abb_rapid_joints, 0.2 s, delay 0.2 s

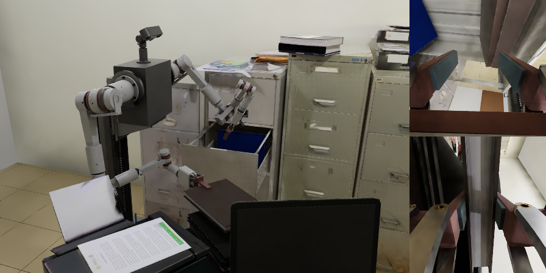R joints 100 -82 -142 -103 -76 87 -12, 432 -293 253, 84 -54 0, 0 0 100, 28. L joints -127 -76 134 -111 -74 141 -83, 333 305 285, -46 14 -88, -1 -99 -15, 59. Camera 902 -1615 1007, -32 88 -34, 94 34 0
T_ROB_R: MoveAbsJ [99.8,-81.7,-141.7,-102.5,-76.1,87.1,-11.9], vmax, fine, tool0;
T_ROB_R: g_MoveTo 27.9;
T_ROB_L: MoveAbsJ [-126.6,-75.5,134.0,-111.5,-73.6,141.0,-82.9], vmax, fine, tool0;
T_ROB_L: g_MoveTo 58.9;

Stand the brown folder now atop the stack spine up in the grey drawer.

T_ROB_R: MoveAbsJ [106.0,-77.4,-140.3,-109.8,-56.7,67.7,-20.1], vmax, fine, tool0;
T_ROB_R: g_MoveTo 0.0;
T_ROB_L: g_MoveTo 59.9;
